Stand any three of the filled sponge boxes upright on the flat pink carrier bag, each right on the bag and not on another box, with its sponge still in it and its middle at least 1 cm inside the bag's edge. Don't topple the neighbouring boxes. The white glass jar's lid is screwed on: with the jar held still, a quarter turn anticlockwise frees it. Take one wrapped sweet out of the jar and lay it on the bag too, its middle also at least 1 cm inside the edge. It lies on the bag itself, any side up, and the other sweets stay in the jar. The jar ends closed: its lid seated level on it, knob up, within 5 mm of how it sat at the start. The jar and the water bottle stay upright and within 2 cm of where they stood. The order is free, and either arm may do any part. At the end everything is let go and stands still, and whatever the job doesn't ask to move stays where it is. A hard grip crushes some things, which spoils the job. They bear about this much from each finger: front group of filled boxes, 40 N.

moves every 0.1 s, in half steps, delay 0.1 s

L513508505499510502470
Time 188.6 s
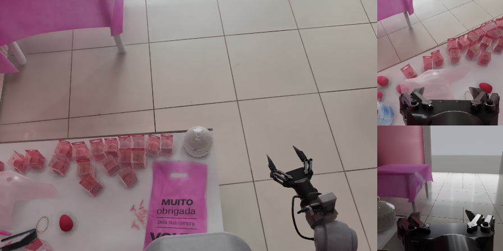C564 R570743343471525592595499530088e587758190 L350713299527583548590497456089e384645190

L527516509499520506470
L548530516499532511479
L563538522498542512494e490492528
L573542524497548514500e487488538
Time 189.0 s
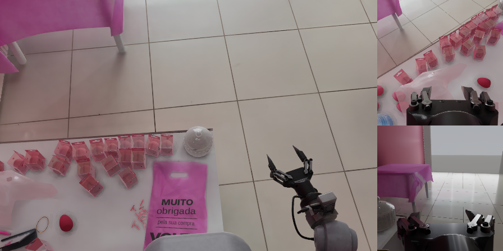C564 R570743343471525592595499530088e587758190 L357717301529585543581502441059e382646192

L573546524496550516500
L577546526497552514500
L577546526497552514500
L577544526496552516500e485490555
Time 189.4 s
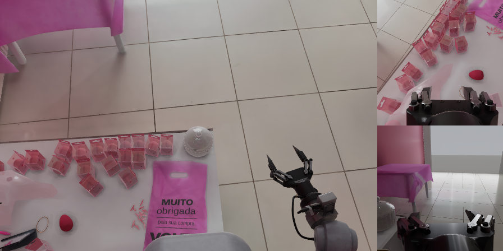C564 R570743343471525592595499530088e587758190 L371726306532590530554509416059e379645200

L577544526496552516500e488484562
L576546524496552516500
L577546524497552514500
L577546526497552514500
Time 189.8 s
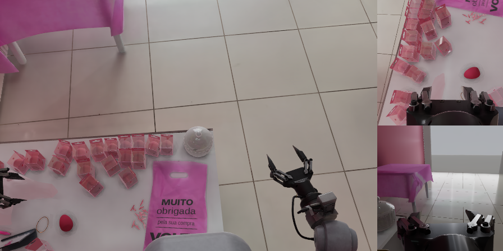C564 R570743343471525592595499530088e587758190 L385735311529594516518511402059e376644212

L577546526497552514500e501480581
L577546524497552514500e513472588
L573548520495552518500
L575548521496552516500
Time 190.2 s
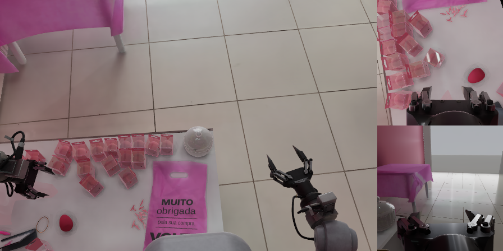C564 R570743343471525592595499530088e587758190 L400744317522597505480509403059e376641228

L577546522496554516500
L569542520495548513500
L561538516496540512500
L542528510497528510500
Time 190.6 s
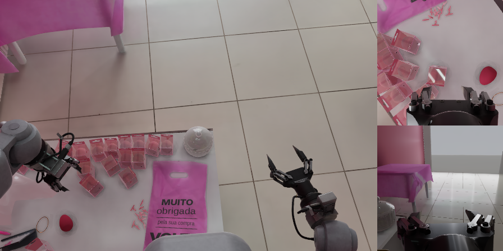C564 R570743343471525592595499530088e587758190 L415754322510599497444503417059e381637246

L529518506497520505500
L513508505499510502500
L505502503
hold
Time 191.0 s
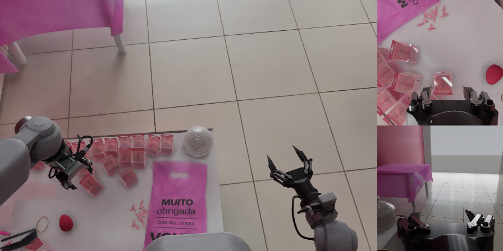C564 R570743343471525592595499530088e587758190 L418756322507600494437500423059e384636253

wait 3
L504520505
L507540508
L506556501
L503560499
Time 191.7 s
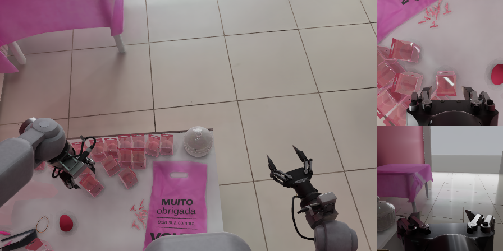C564 R570743343471525592595499530088e587758190 L419761324507600495437501423059e385637257

L501556494
L501548494
L501528494
L501510494497500501494
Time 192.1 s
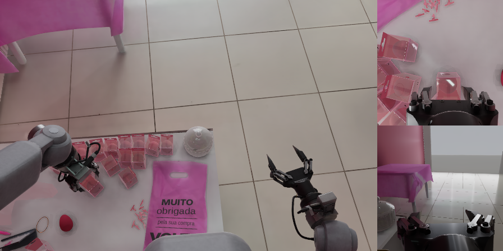C564 R570743343471525592595499530088e587758190 L419771324507600495437501423059e384640262

L499502497500500500494
L499500497500500500488
L499500497500500500488
L499500497500500500488
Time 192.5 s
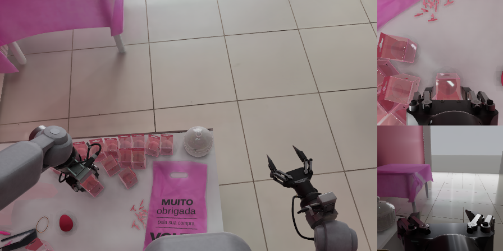C564 R570743343471525592595499530088e587758190 L419772324507600495436500423049e384641263

L499500497500500500488
L499500497500500500488
L500500500500500500488
L500500500500500500494
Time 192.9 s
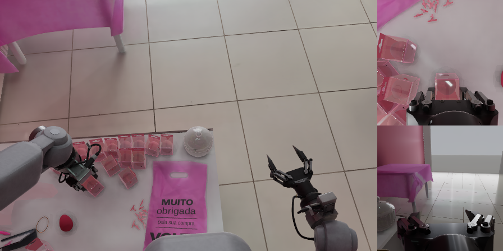C564 R570743343471525592595499530088e587758190 L419772324507600495436500423042e384641262

L500500500500500500494
L500482500500500500494
L500462500500500500504
L501454503
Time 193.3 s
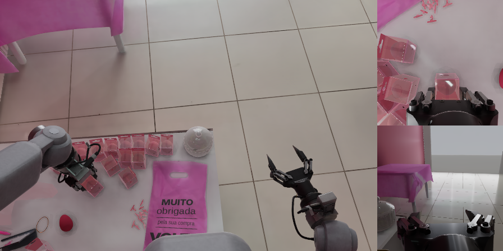C564 R570743343471525592595499530088e587758190 L419770323507600495436500423042e384640261

L500458504
L500476504
L500490504
hold
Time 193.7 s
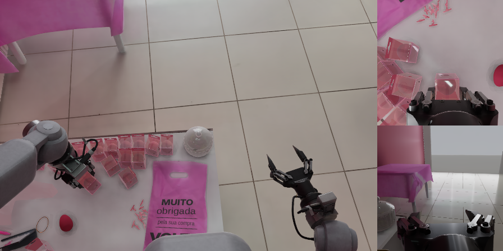C564 R570743343471525592595499530088e587758190 L419764324507600495436500423042e385638258

hold
L514498491
L527498483500504500500
L549498467500510500500
L562498458500510500500
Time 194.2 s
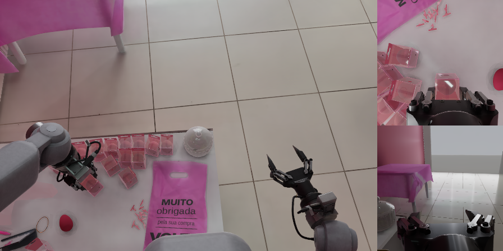C564 R570743343471525592595499530088e587758190 L422763321506600495435500424042e386637257

L580498442498514499500
L590498436500516500500
L594498432500516500500
L595498430500518500500
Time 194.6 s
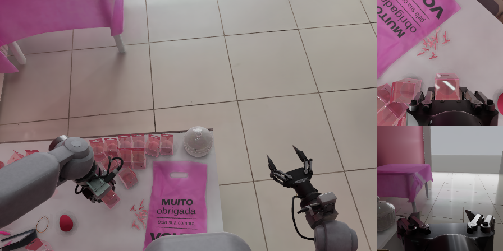C564 R570743343471525592595499530088e587758190 L441763308506600494428500430042e391632258

L592500431500518500500
L592500431500518500500
L593500429500516500500
L593500429500516500500
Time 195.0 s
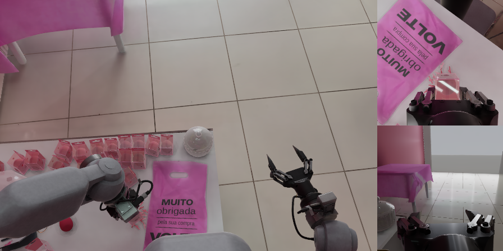C564 R570743343471525592595499530088e587758190 L457763296505600494422500437042e398628261

L583508435500518500500
L573516441500518500500
L548530460498514499500e558494544
L528538476497512501500e545506548
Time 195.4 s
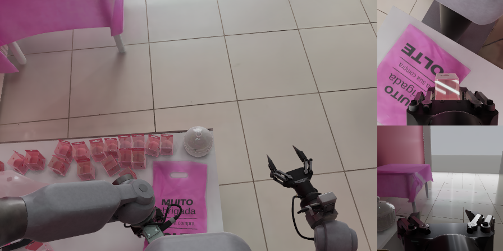C564 R570743343471525592595499530088e587758190 L473765285505600494416501445042e410625267

L509534487499506502500
L505526494
L500514496498502499529
L499506497498502499529
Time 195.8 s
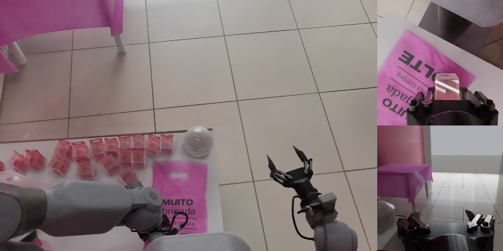C564 R570743343471525592595499530088e587758190 L476771282505600493414500449048e415626274

L500502500500500500521
L502500501500500500506
hold
hold
